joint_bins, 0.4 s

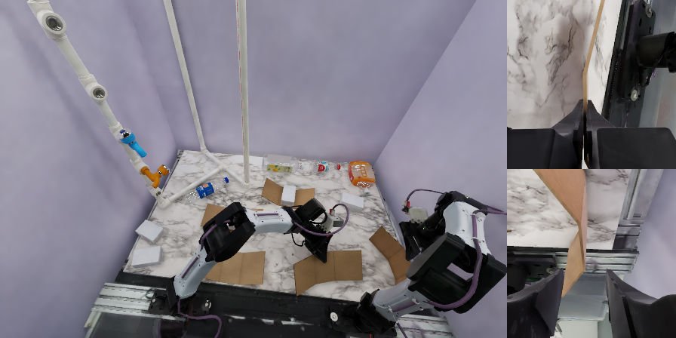R joints -40 91 77 -77 0 -42, 176 -480 151, -1 0 -100, 3 -100 0, 46. L joints -58 127 91 -13 43 -14, 172 -195 79, -32 -76 -56, -75 -16 64, 3. Camera -130 58 851, 68 4 -73, 7 -100 2

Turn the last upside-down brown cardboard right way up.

128 127 108 146 128 126 128 128 130 124 135 128 128 72
